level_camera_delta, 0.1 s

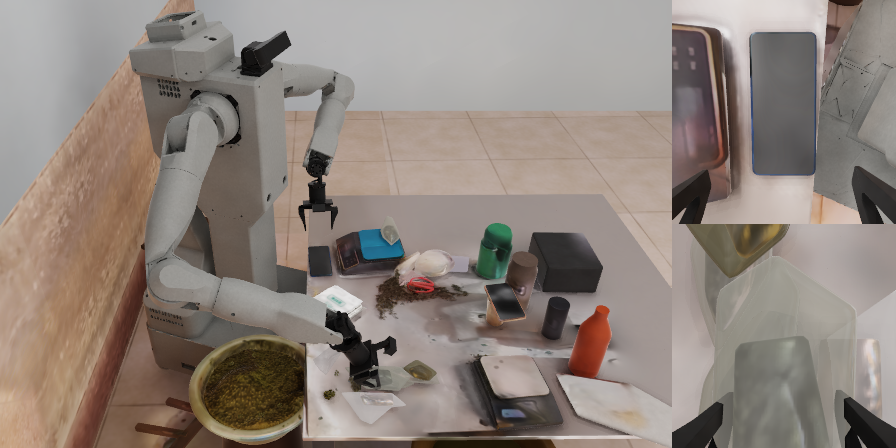R 109 1289 1142, 50 86 -1, -2 0 -100, 61. L -60 1211 1752, 3 94 -34, -100 0 -8, 88. Camera 1334, 0 56 83, 100 0 0

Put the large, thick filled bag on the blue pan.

R499497497499500500476 L500500500500500500502
